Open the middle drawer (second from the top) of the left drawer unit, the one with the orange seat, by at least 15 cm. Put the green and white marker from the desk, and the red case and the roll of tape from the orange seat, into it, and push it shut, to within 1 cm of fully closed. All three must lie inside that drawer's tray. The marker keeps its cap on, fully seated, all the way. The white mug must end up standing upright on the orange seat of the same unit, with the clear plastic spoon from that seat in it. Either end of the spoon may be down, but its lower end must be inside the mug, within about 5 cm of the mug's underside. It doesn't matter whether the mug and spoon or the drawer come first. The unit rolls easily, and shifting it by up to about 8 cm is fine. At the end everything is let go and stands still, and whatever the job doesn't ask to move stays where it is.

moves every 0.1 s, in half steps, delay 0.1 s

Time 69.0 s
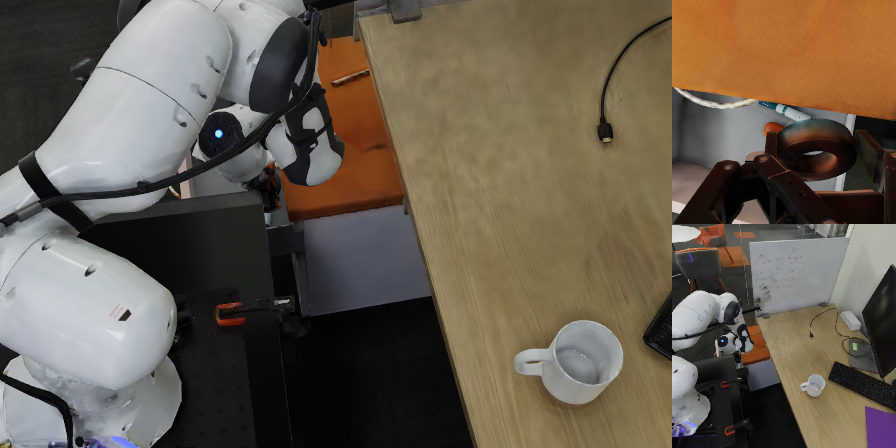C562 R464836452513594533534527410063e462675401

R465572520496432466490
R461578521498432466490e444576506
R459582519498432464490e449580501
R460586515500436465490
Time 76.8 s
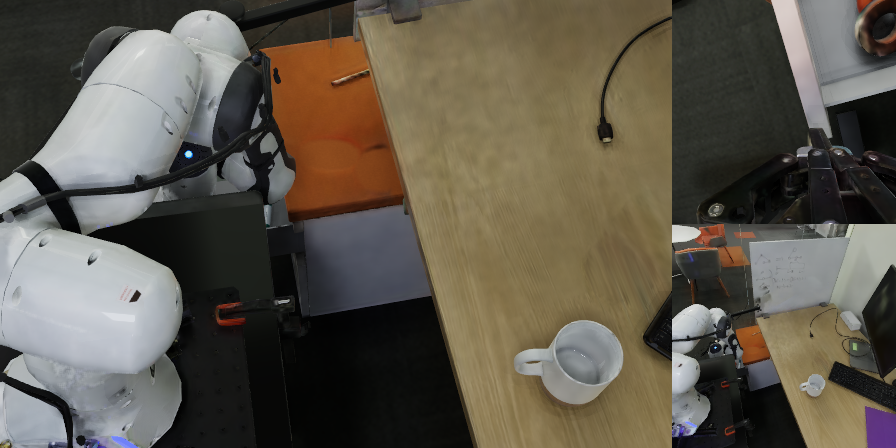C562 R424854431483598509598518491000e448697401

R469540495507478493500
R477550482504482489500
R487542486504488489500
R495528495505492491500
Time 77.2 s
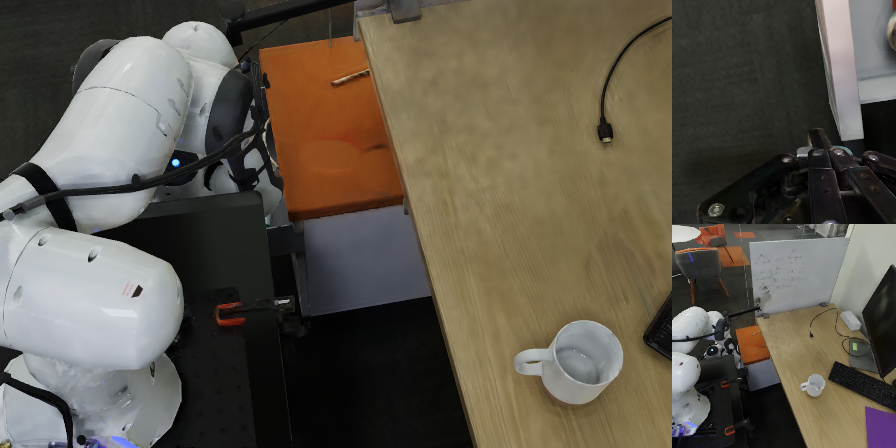C562 R418858429483598508599517501000e445700400

R503516506505496493500
R510508510505500495500
R512504510505500495500e512498500
R512504508
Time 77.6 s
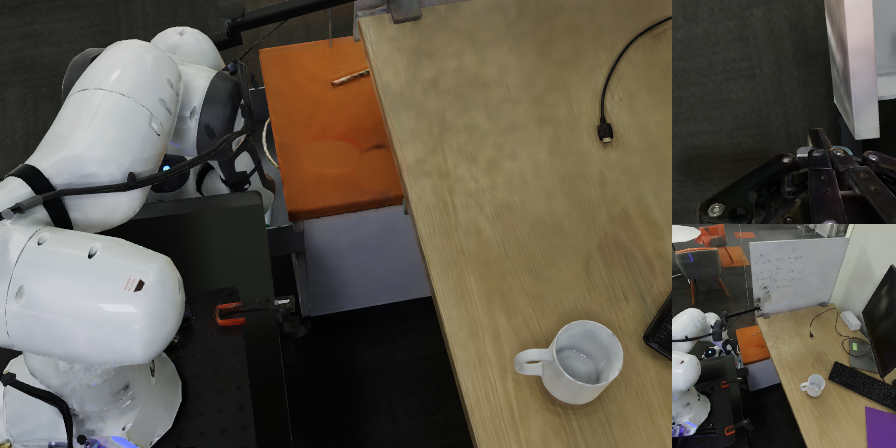C562 R417860428485598508599515504000e442702400

R507504503
R505502495
R503500493
R499498494
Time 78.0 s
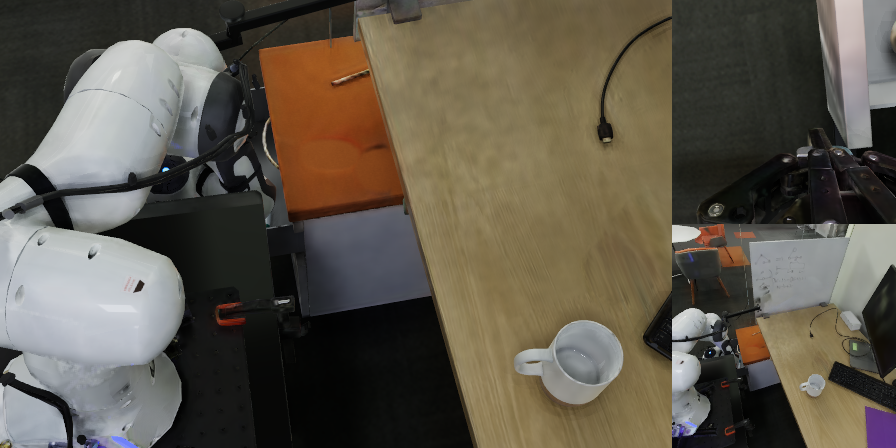C562 R418861429487599510599513504000e443702400

R498496498
R494494501
R494494503
R495494505
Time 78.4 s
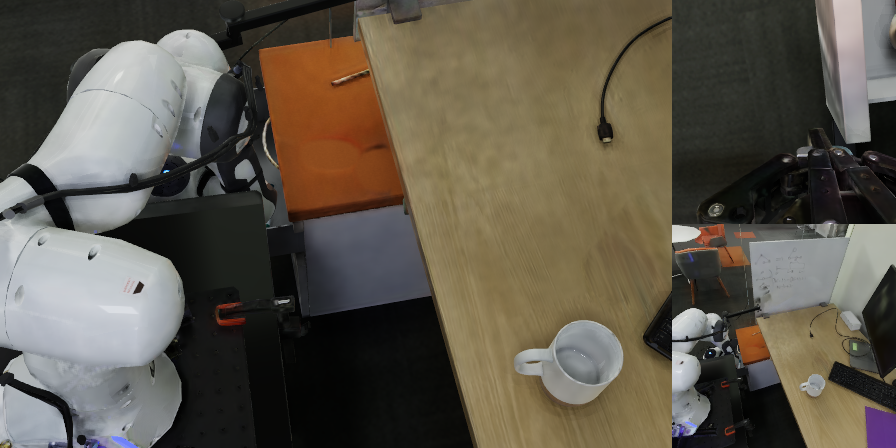C562 R418862428487599510599513504000e444702400

R499494504
R500494502
R502496502
hold
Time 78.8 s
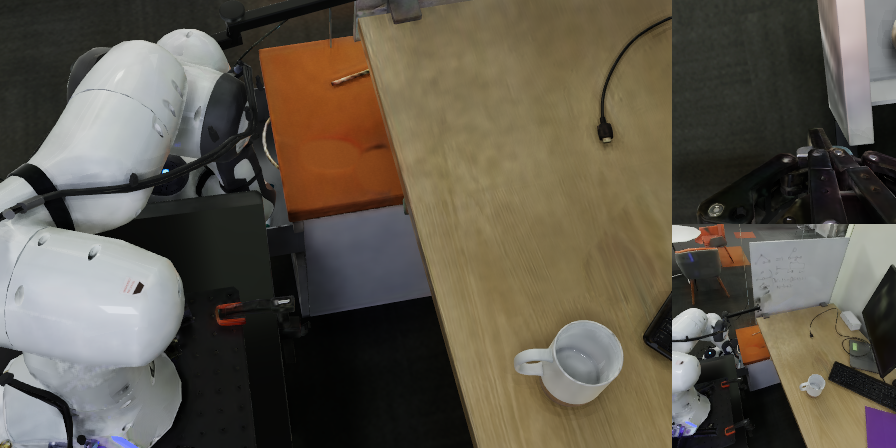C562 R418861429486599510599513504000e444702400

hold
hold
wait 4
R513504504501500494500
R523508506504498487500
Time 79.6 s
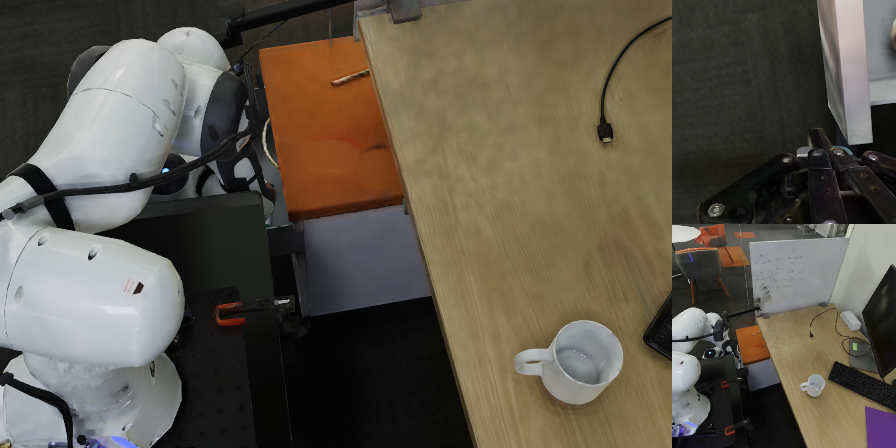C562 R418861429486599510599513504000e444701400

R532508507505496483500
R532504507506492479500
R543502513508488474500
R560500518509486472500
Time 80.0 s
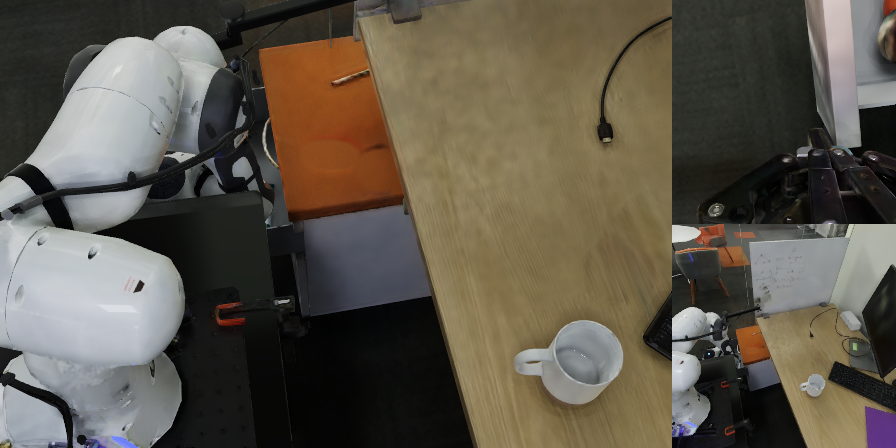C562 R421862429492599512600507506000e442701400

R590500529513484467500
R616500537514484465500
R637496549513486469500
R648490557514486473500
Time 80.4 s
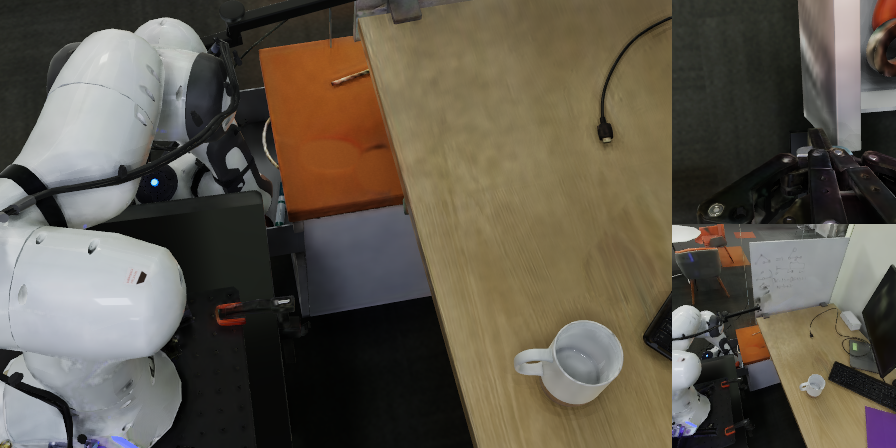C562 R430863432504599517599494513000e439698402

R642492548513498481500e563496491
R634496537512508490500e588500483
R618500522515520495500
R602502515516530499500
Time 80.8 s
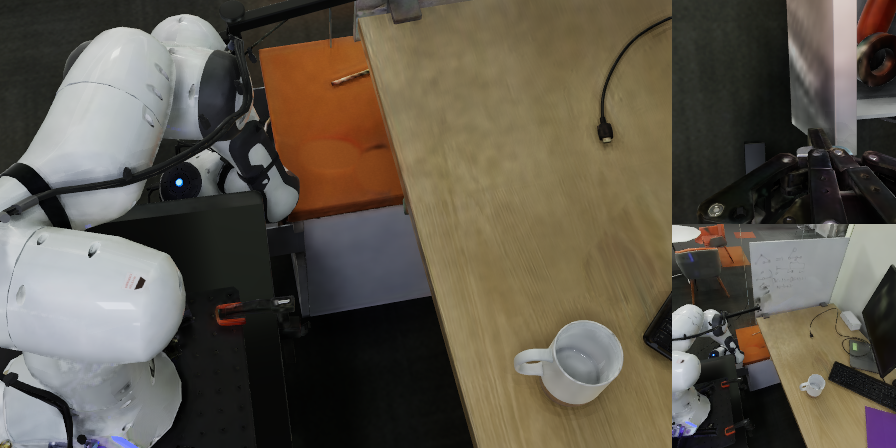C562 R448862436513597522598484513000e445697401

R581502510520540500500
R564502505523548502500
R548502506525552504500e580498468
R538500508527554505500e569500468
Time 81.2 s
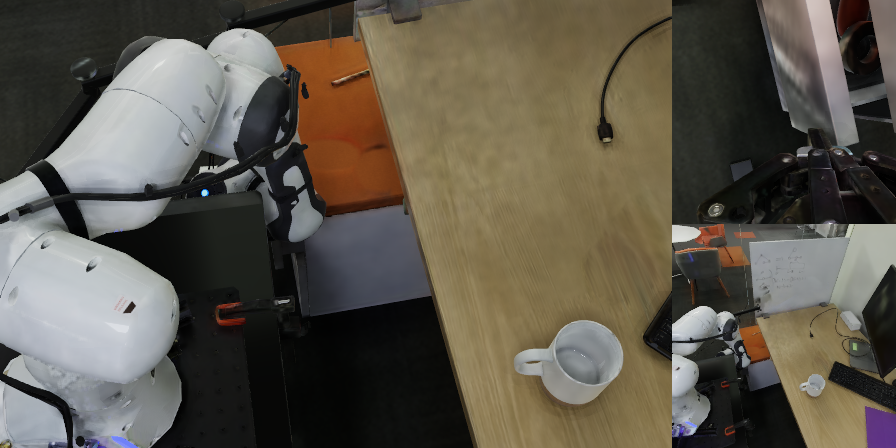C562 R461863438518594528598483492000e458697397

R532500511525552506500
R532500511525548506500
R530502511523542506500
R528504511521538506500
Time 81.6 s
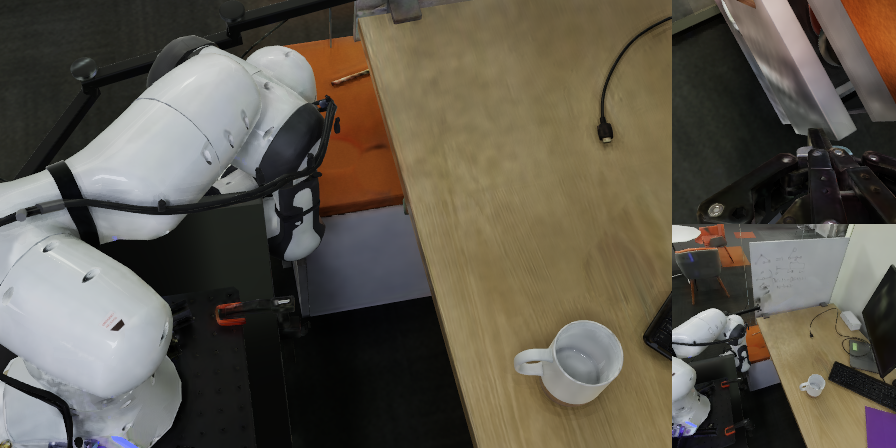C562 R465862438523592533594488468000e467697393

R526506510519534505500e508510490
R524508510519532503500e499510496
R524508510517530503500
R522508510516528501500
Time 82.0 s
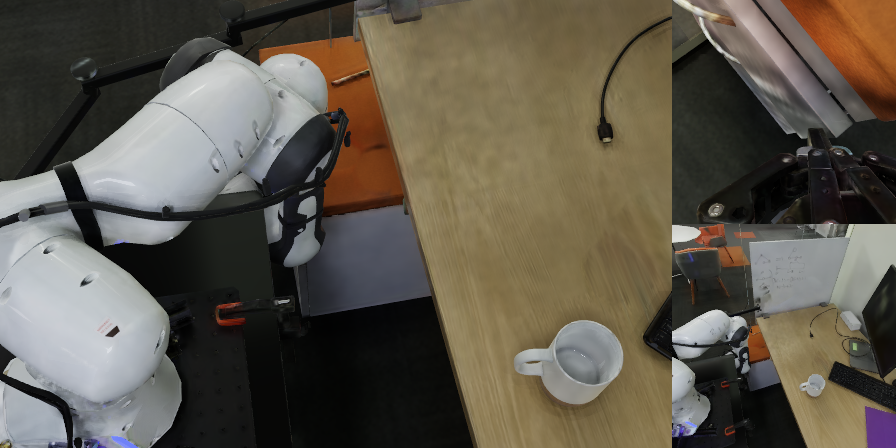C562 R467862439527590536588493452000e470697392

R522510508514524502500
R522510508514522502500e485510505
R528510507513522502500e483510505
R534510508513520502500
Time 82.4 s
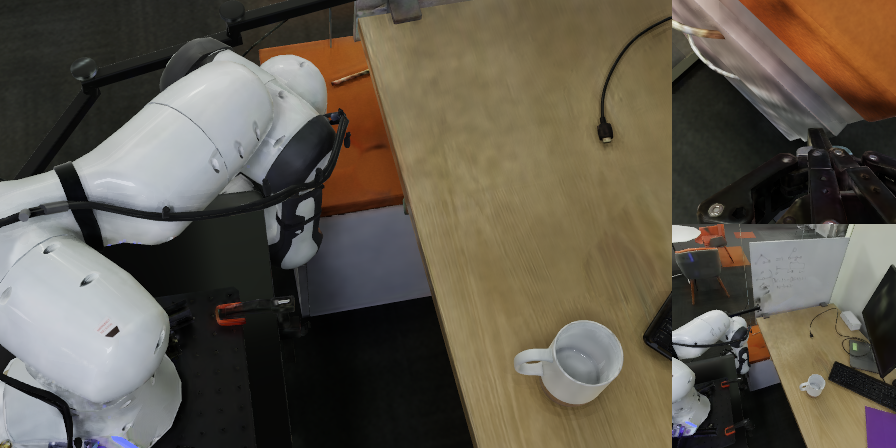C562 R469862439529588537582497443000e470697391

R538510510512518500500
R541510511510516500500
R543510513510514500500e479514508
R545512512509512503500e477514506
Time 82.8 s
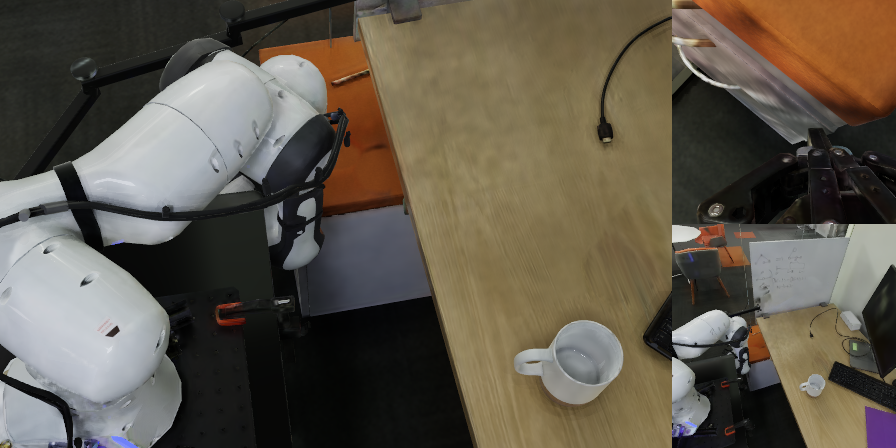C562 R471862439531587537577499437000e470697392

R539512514507510503500
R533510515506506501500
R525510514506506501500
R514510512507508503500
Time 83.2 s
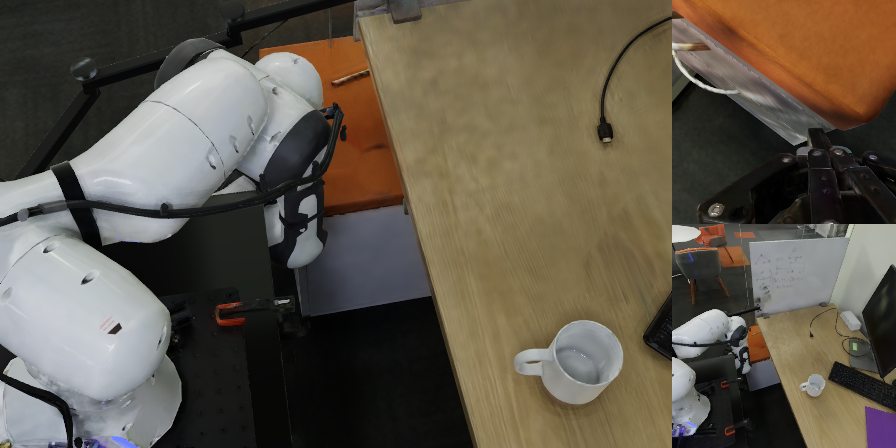C562 R472862439531587537575501434000e469697392

R504510511505510505500
R492510510506512509500
R485510509504512511500e475510510
R479508510503512516500e477508510
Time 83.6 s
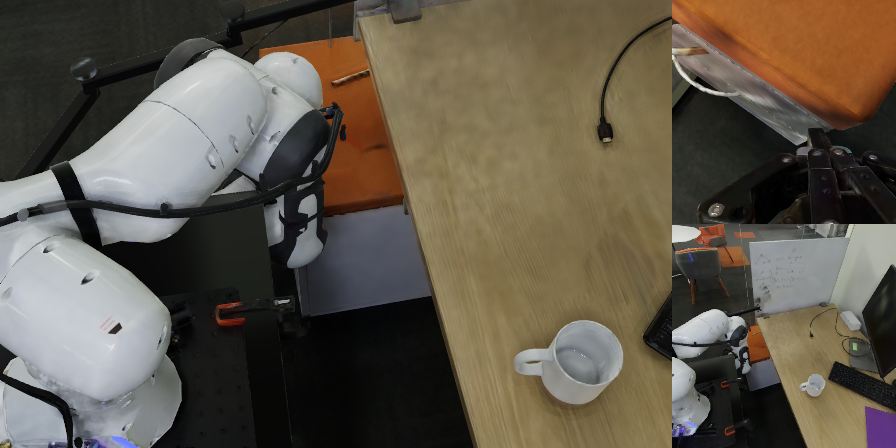C562 R472862439531587537572503431000e468697392

R469504507501510520500
R465498508500510522500
R457490508498508525500
R448482507499508527500
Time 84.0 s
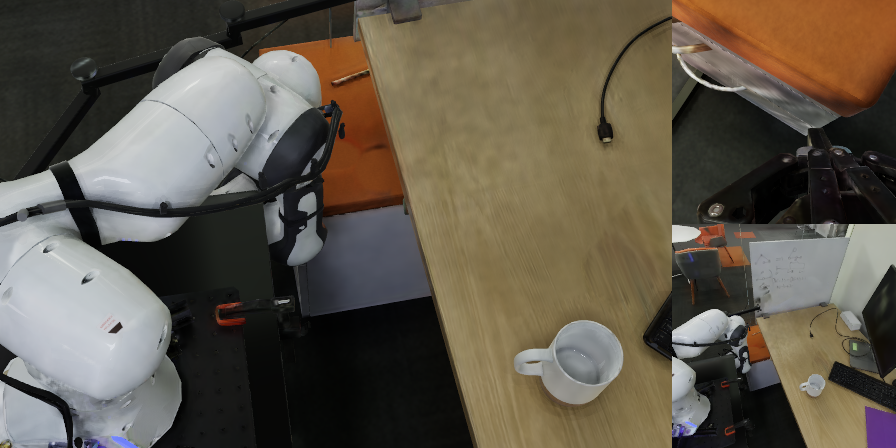C562 R469862439527589536568508427000e468697393

R441474508498506525500
R438470507498504525500
R454478504499502518500
R470484501498502514500
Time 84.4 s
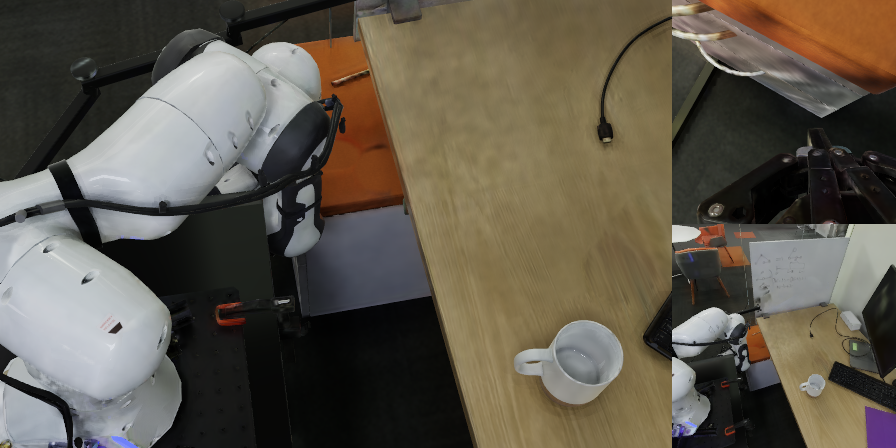C562 R462859440520592535566514426000e468695393

R484492499500502510500
R489496496499502508500
R489498498499502508500
R489498498499502508500
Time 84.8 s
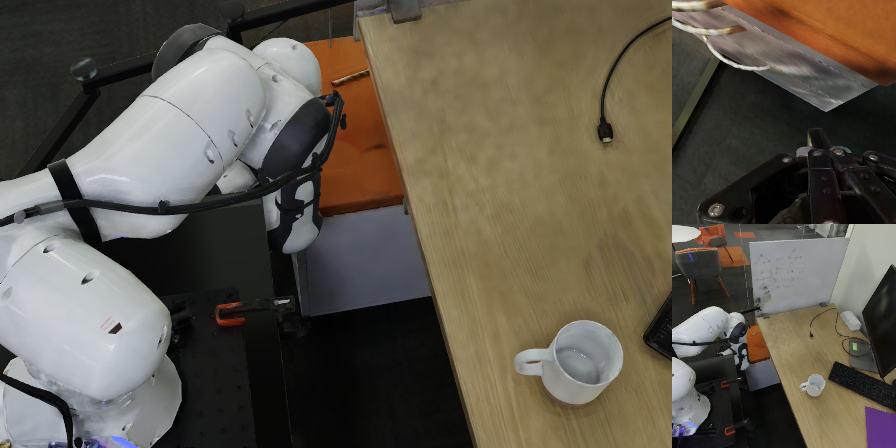C562 R460858440518592534566515426000e469693394

R492498501501502506500
R496498503
hold
hold
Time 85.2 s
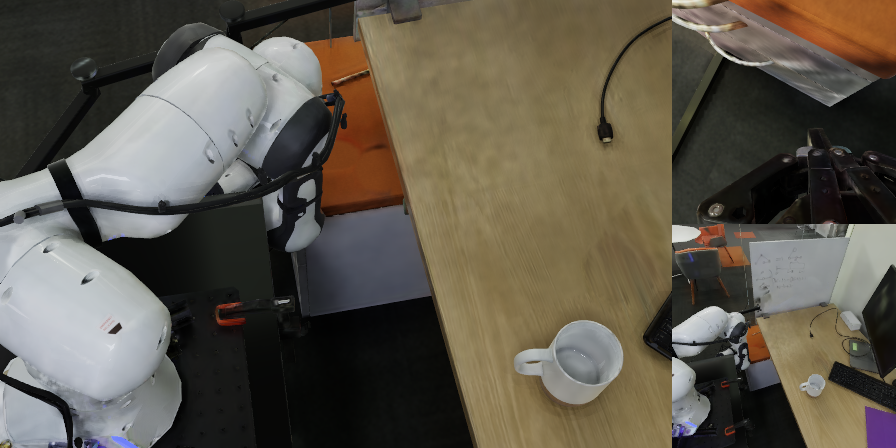C562 R459858440516593534564517425000e469693394

hold
hold
R496490503500516510540
R495480505501532520540
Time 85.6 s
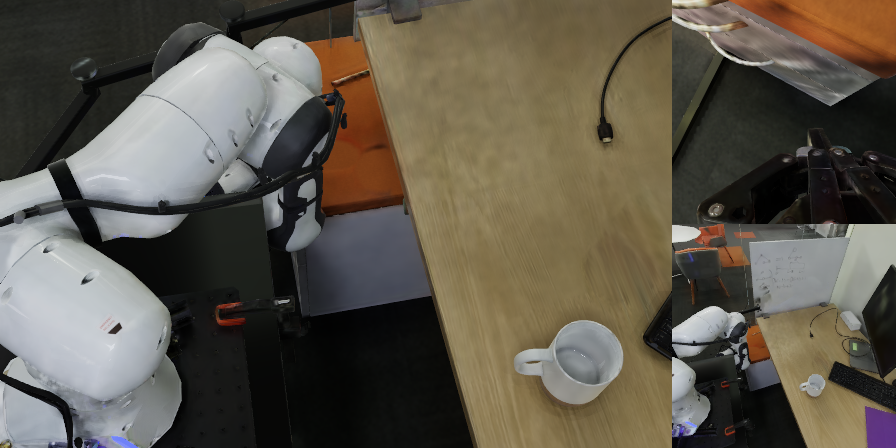C562 R459857440515593534564517425001e469693394

R499460518503550530540
R507444527504564534540
R516430532507572537540
R518424533507574537535e580462449
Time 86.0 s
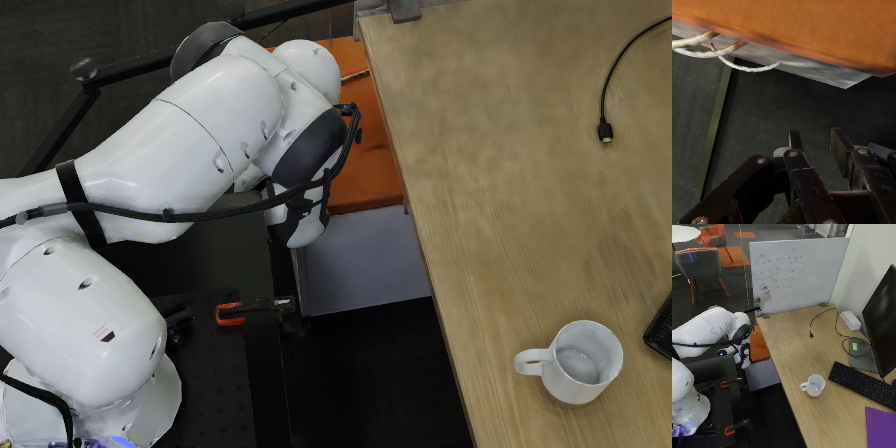C562 R458852444510594534541527413033e475691390

R521426527508572535526
R524432520508570533517
R524440512507570531507
R526448508505570530500
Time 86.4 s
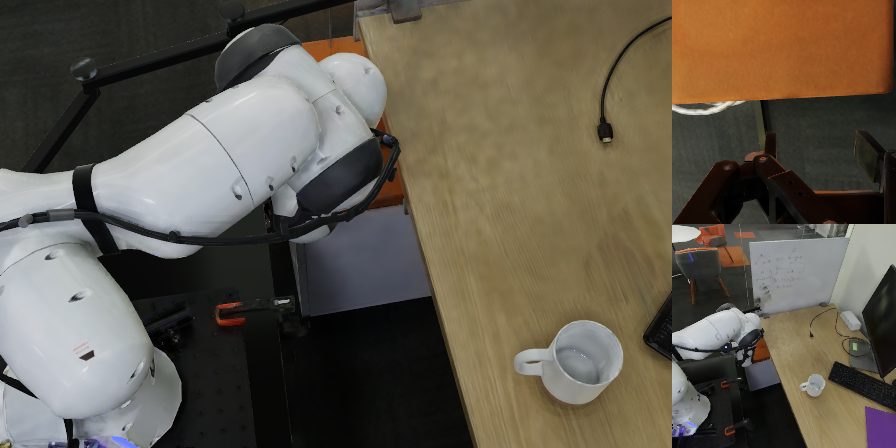C562 R462841450505593537503537407064e486687383

R530454507504572526500
R534456508506576523500
R542462507506578521500
R545464504507580519500e538488449
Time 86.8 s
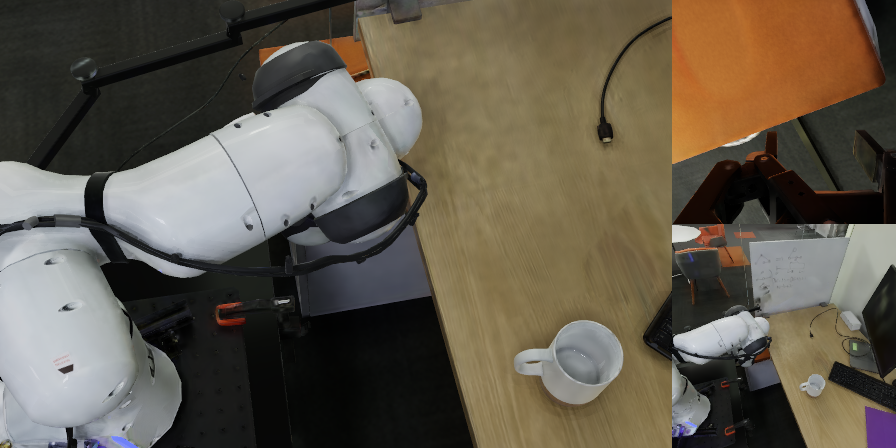C562 R466834453503591540464539415063e494685374

R551470499507584519500e535492447
R553472499507586519500
R557474500511590518500
R561474501516594520500
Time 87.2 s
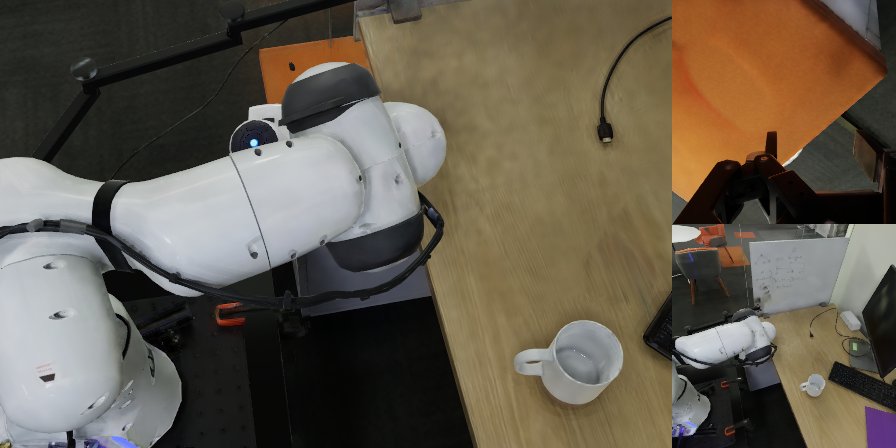C562 R474828455509590543429536440063e500684365

R565478501520600521500e526512441
R569482498522606523500e521516446
R573488497526606522500
R575486501528606521500
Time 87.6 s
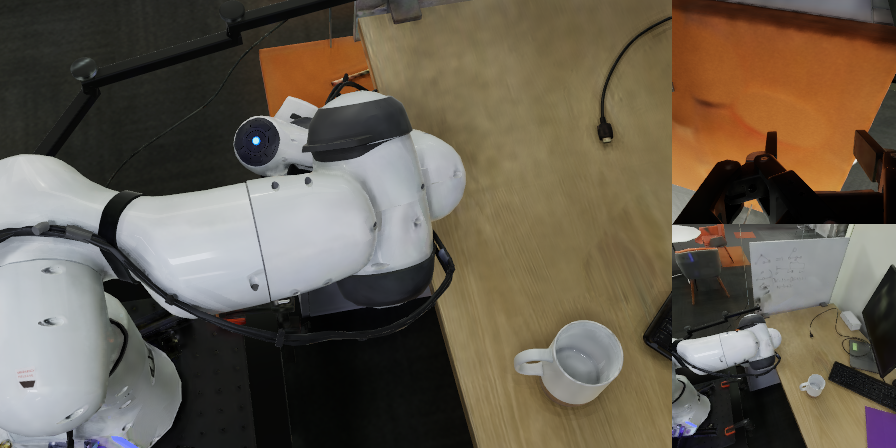C562 R485823456520587545406530486063e504685356

R577490499532604521500e510528454
R578496494534604522500e505530461
R580502492534598520500
R580502494535594516500
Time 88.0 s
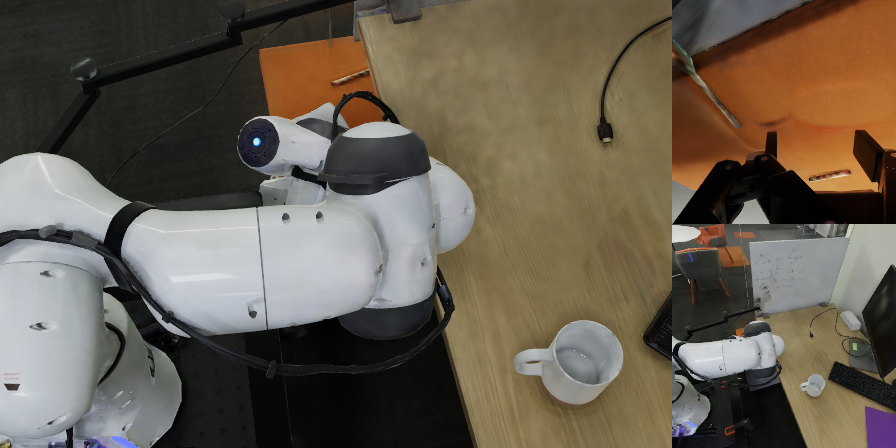C562 R497819457534582546409515539063e506687349

R580506494533586515500e497532482
R578514491533582513500e493530493
R576522491530572509500
R579526496529566505500
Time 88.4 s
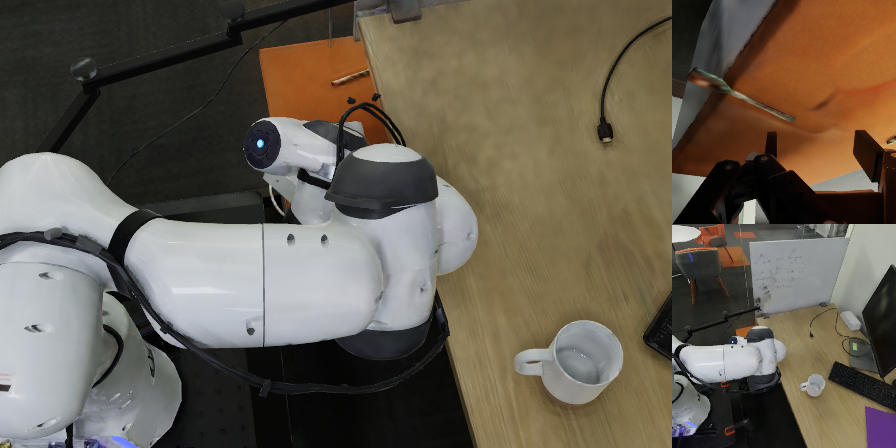C562 R509818456546577545433497574063e506690345

R573536499523556502500e483528531
R569544498518548499500e479526544
R557548498505532491500
R548550496494518487500
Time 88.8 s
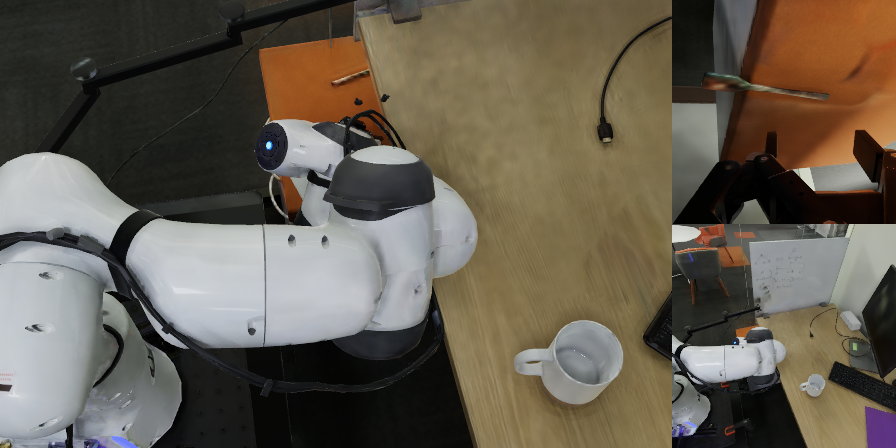C562 R520819456555573541455484588063e505692346

R530542495490508488500e478502563
R519536493490506492500e483498552
R510530490491506493500
R508520490493504495500
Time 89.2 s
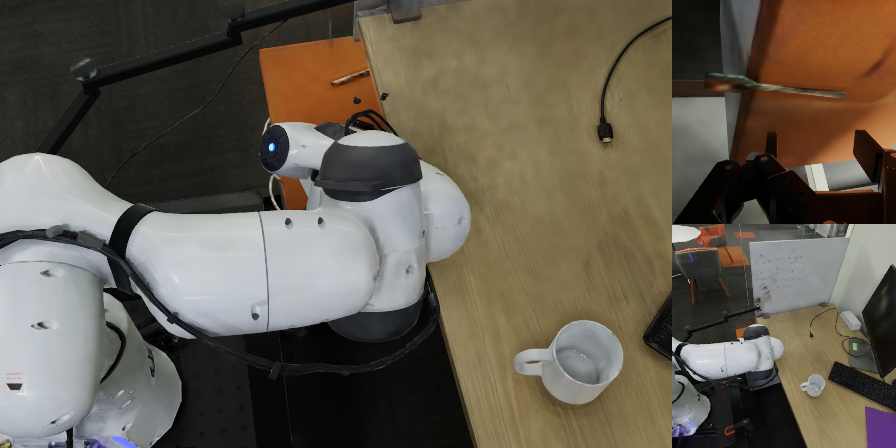C562 R523822457559571539458485590063e504693351

R510516488493504495500
R510516486491504495500
R508512488493504497500
R505506495495502497500
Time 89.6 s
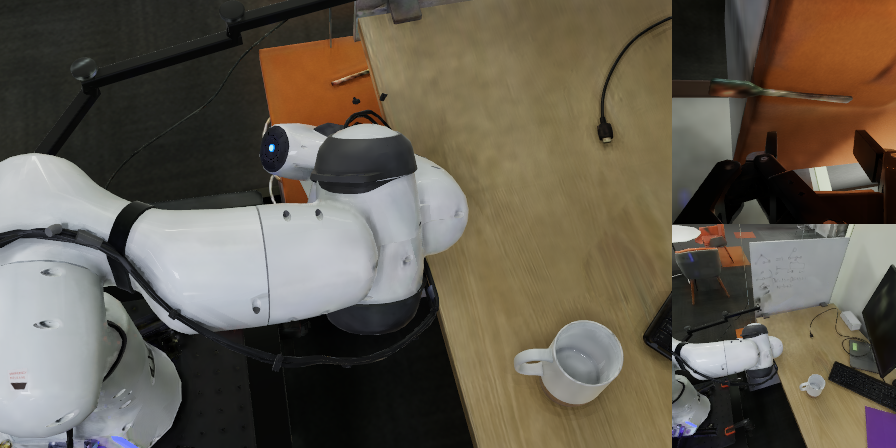C562 R524824456560571537459487590063e503693353

hold
hold
hold
R497500496
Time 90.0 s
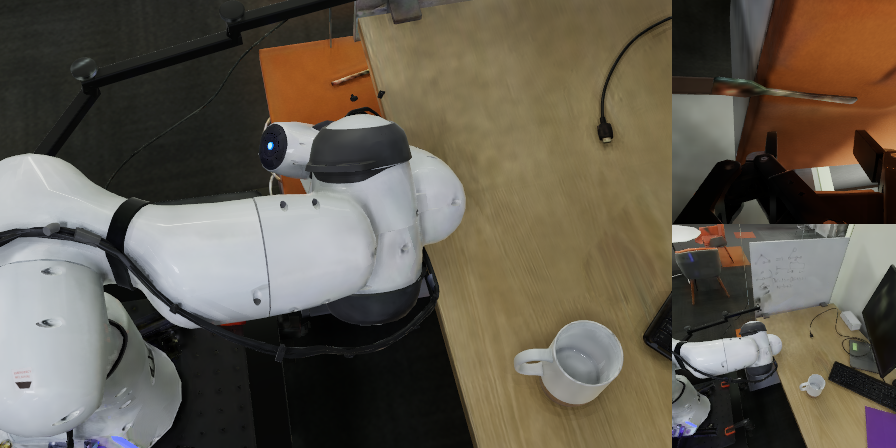C562 R525825456561571536459489591063e502692355

R497500496
hold
hold
hold
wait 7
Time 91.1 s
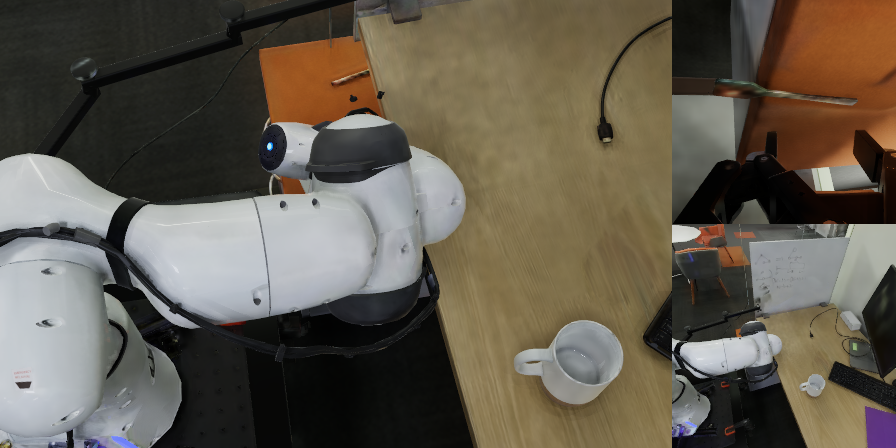C562 R524825456561571536459489591063e502692355

hold
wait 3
R505502505500502498500
R507508507502504498500
R509514507501506496500e485494541
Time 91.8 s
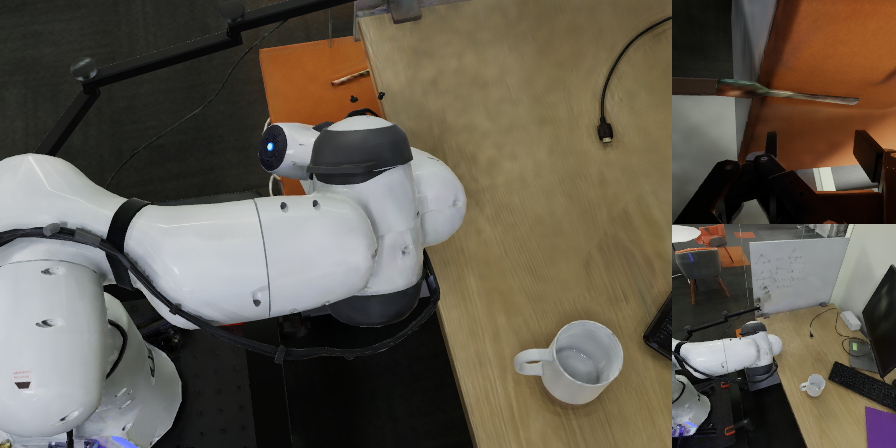C562 R525825455561571535460489591063e502692355

R512520508501506496500e479492552
R514524512501506496500
R517520517501506494500
R520518519503506493500e467490569
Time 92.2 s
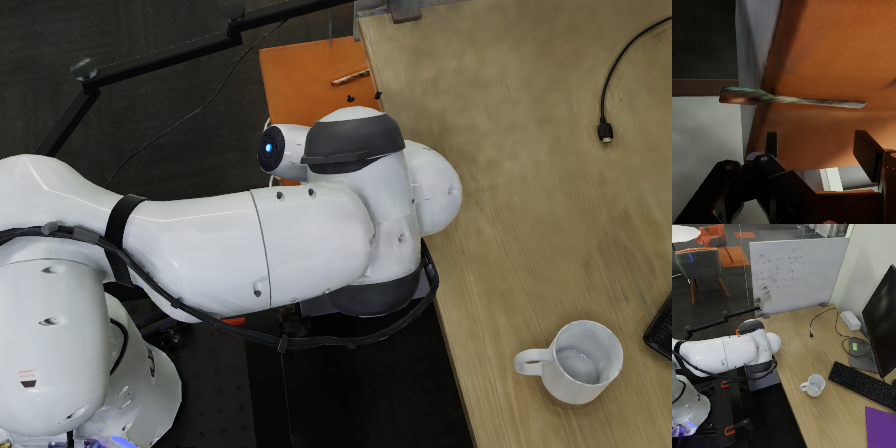C562 R525827455563570534463489592063e501692358

R521520515503506493500e466490571
R521520517503506491500
R520516521503504493500
R520516521503504493500e460498564
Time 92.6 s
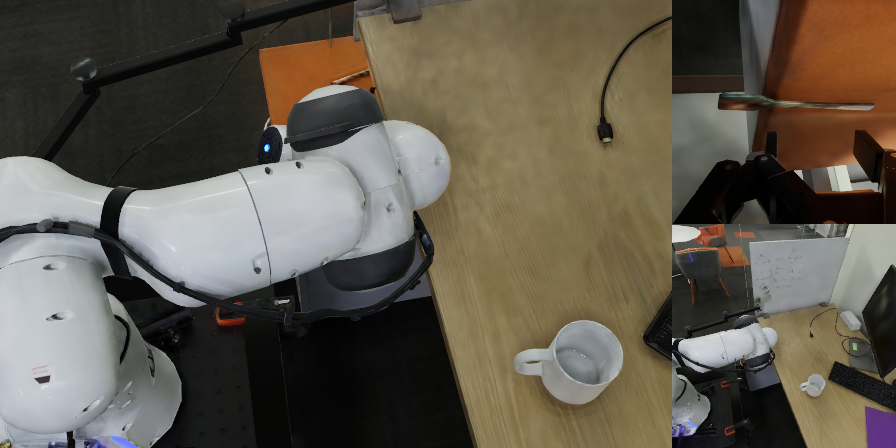C562 R527829456566568532466489594063e498691365

R521520515501504496500e460500562
R519522515501500496500
R516520524503496495500
R514522524504492497500e462506549
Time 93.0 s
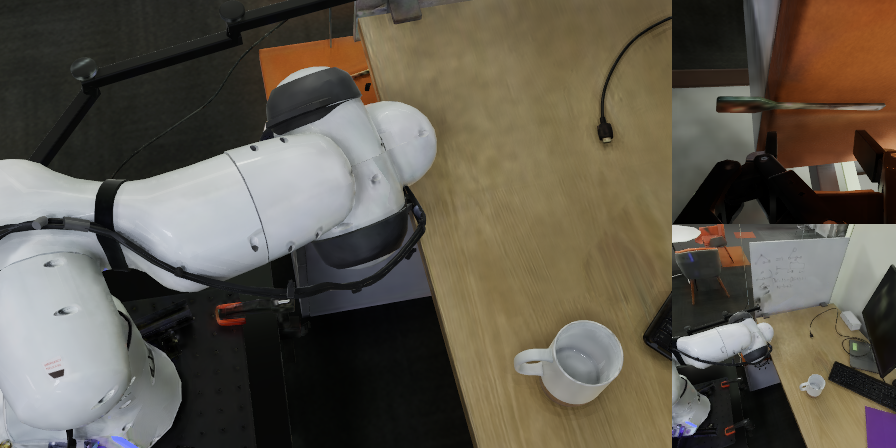C562 R530830456569566530469490595063e494691371

R511526518502492500500e463508545
R507524517502492500500
R503518520502494502500
R499518518
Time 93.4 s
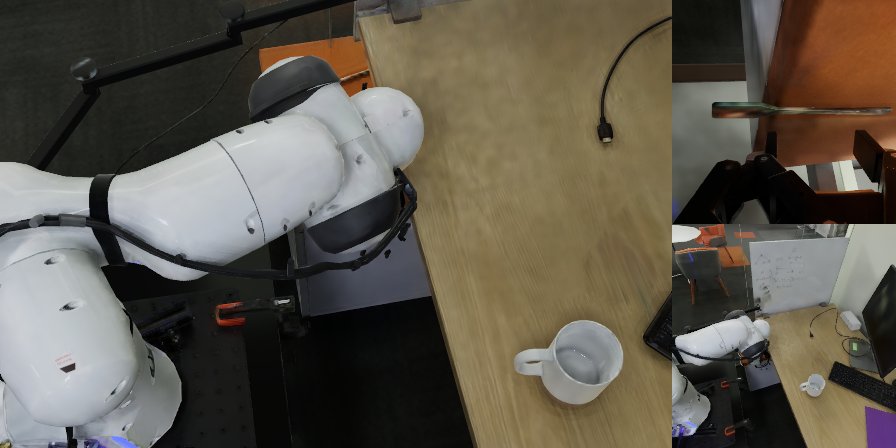C562 R532832457570564531467490594063e491691375

R498520514e474510527
R498524511e472512527
R496524511
R495520515
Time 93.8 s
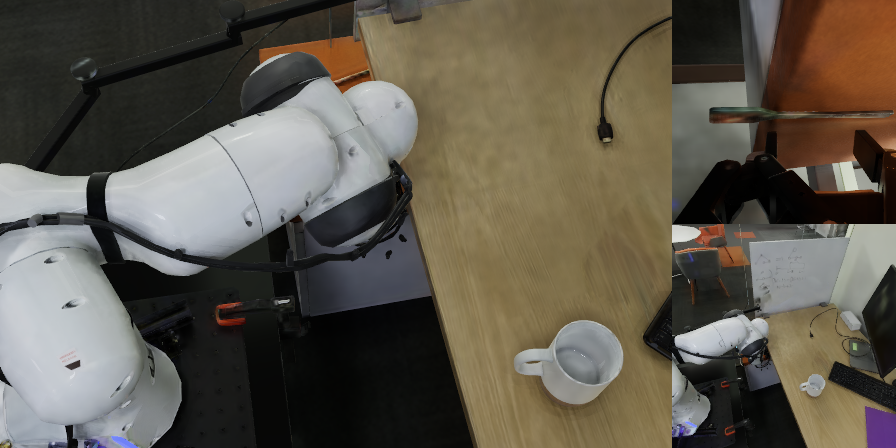C562 R532834457570564531468490594063e489691377

R495520515
R496522513
R496524511
R495528509
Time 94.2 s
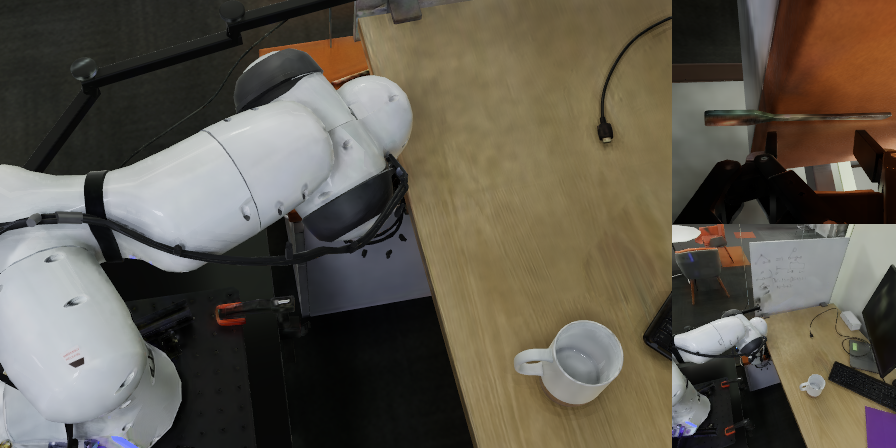C562 R532834458570563532467489594063e488692378

R493530509
R492532510e473528517
R492534510e473528517
R492534512
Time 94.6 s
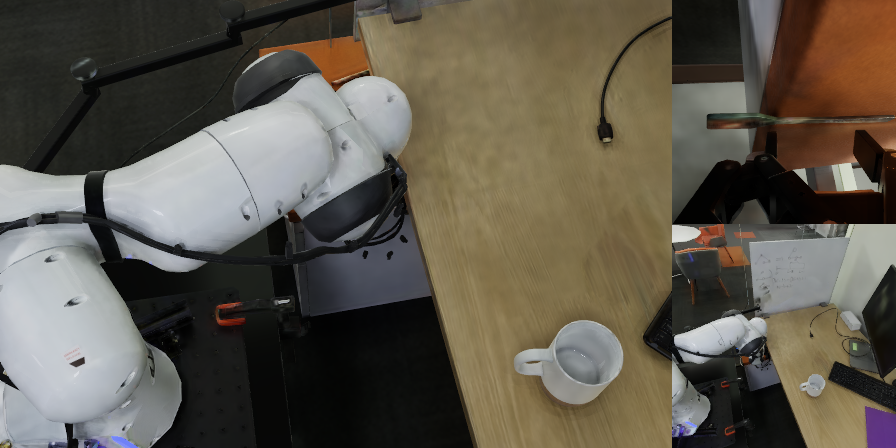C562 R532835457570564532467489594063e488692379

R492532514
R492532514
R494534511
R500500500500500500500
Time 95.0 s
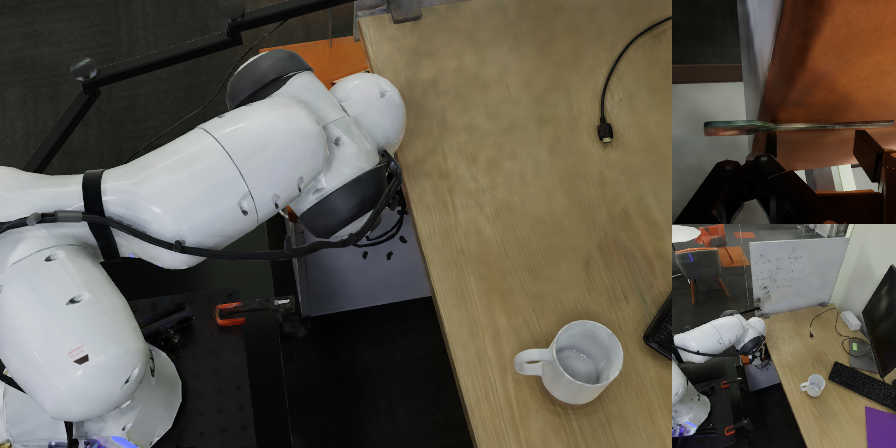C562 R532836458570563532467489594063e486693380

R500500500
hold
hold
R496508501
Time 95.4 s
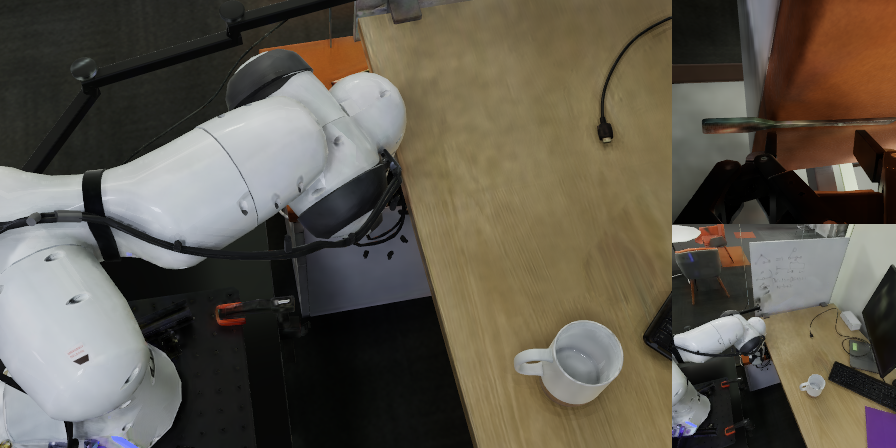C562 R533835458571563532468489594063e486693380

R494514499
R477514498498492502500
R463512496497488507500
R449512497497482509500
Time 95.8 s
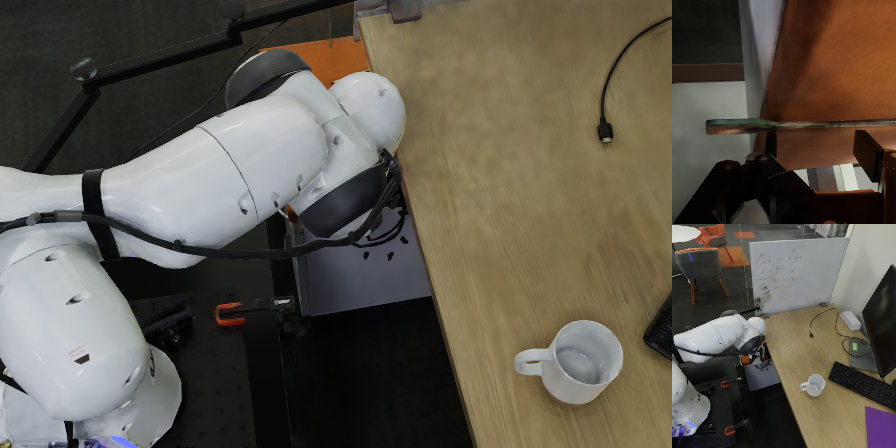C562 R533836458571563532467490594063e486693380

R436512495496478513500
R432512494494476513500
R430512492492474514500
R430512492490472514500
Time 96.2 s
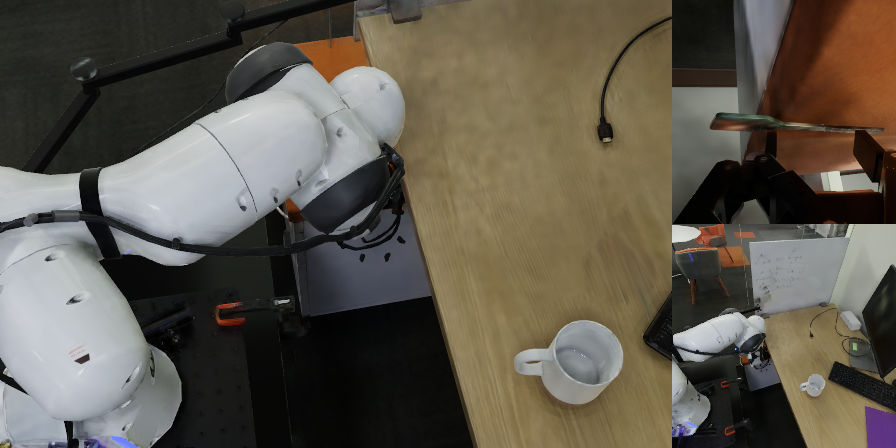C562 R527836457567566535461491592063e487690381

R431512490488472514500e508482499
R434514491488470510500e504484501
R439514490485472509500
R448514491485474507500
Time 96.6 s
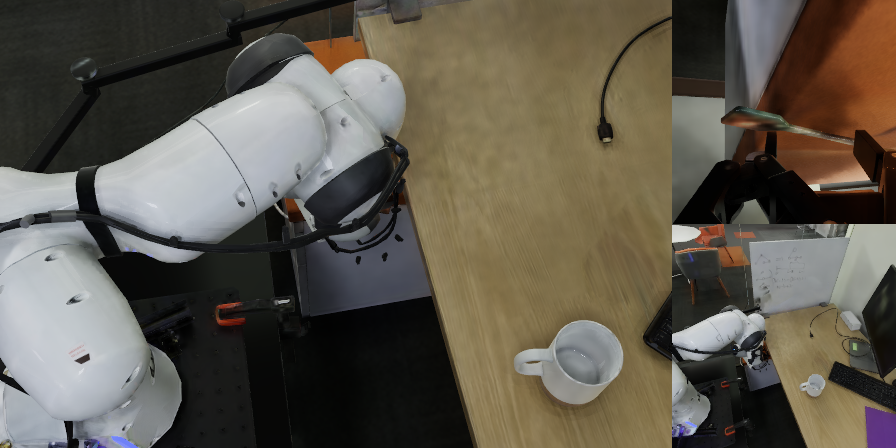C562 R520836456561569539453493588063e487687381

R458514493489478504500
R462514494489480504500
R463512496489480504500
R461512497489480504500
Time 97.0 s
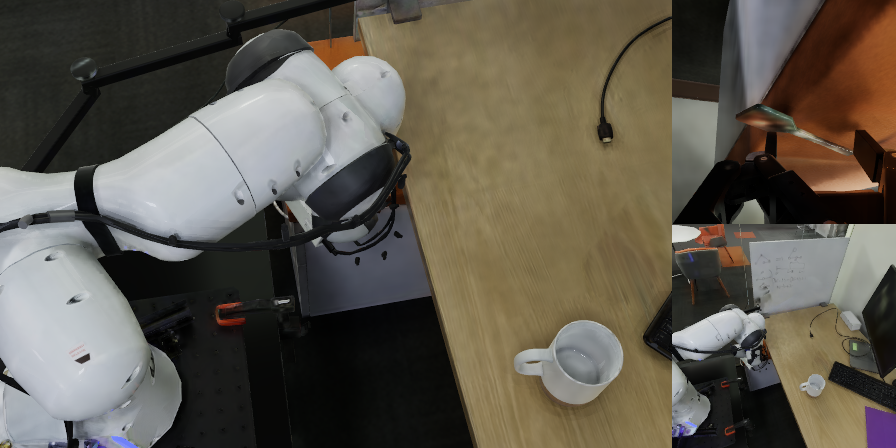C562 R517837455558571539447496585063e488686381

R459512497489480504500
R461512497489480504500
R467512498490484504500
R473512499492486503500
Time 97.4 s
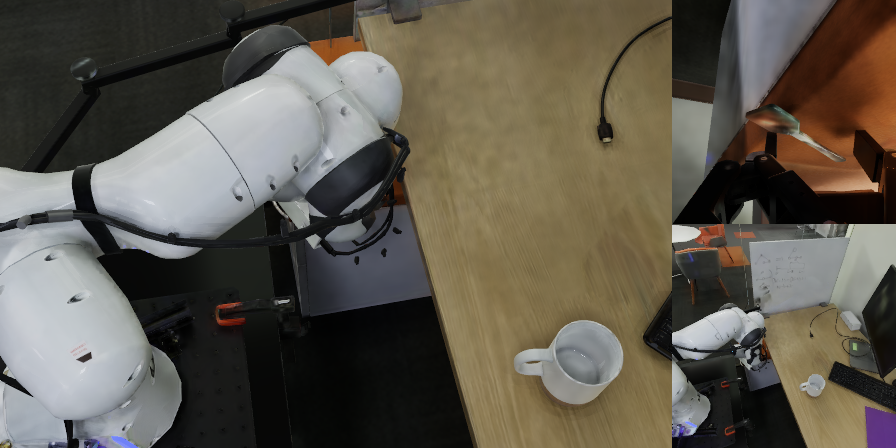C562 R514837455556573540443499582063e487685382

R480510500494488503500
R482510499495490505500
R482510499497490505500
R482510499497490505500
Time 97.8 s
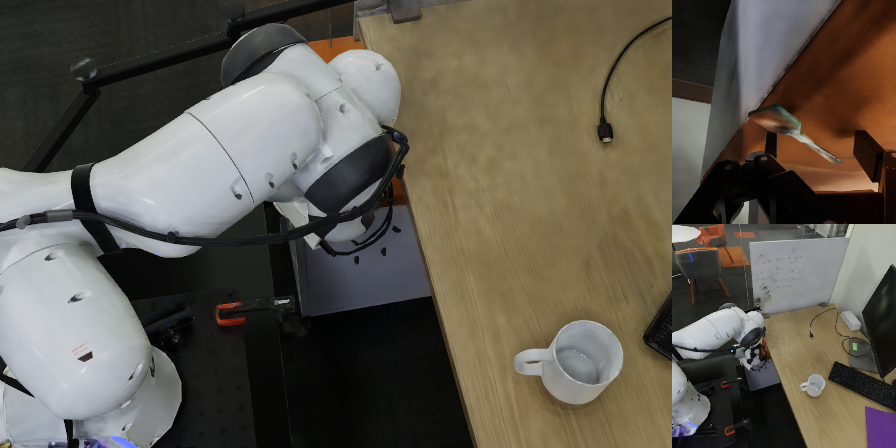C562 R513837455556573540442500581063e487685382

R484510501496492503500
R486510500496494503500
R486510500
R488510500
